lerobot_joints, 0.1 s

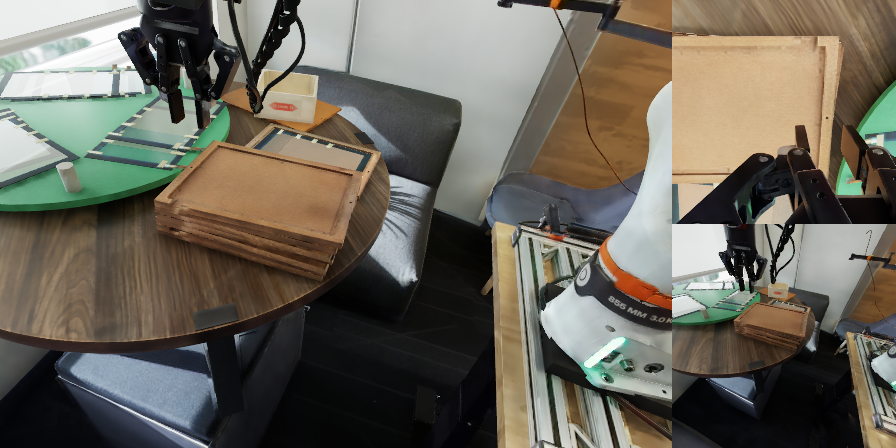R joints 19 12 -8 -105 1 117 91, 604 124 168, 0 0 -100, 99 16 0, 31. Camera 295 485 391, 21 -74 -65, -93 -36 12
{"j1.pos": 19.3, "j2.pos": 11.9, "j3.pos": -8.2, "j4.pos": -105.1, "j5.pos": 1.3, "j6.pos": 117.5, "j7.pos": 91.1, "grip.pos": 35}

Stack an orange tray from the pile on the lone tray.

{"j1.pos": 18.8, "j2.pos": 14.6, "j3.pos": -8.5, "j4.pos": -105.2, "j5.pos": 1.9, "j6.pos": 120.5, "j7.pos": 90.0, "grip.pos": 35}
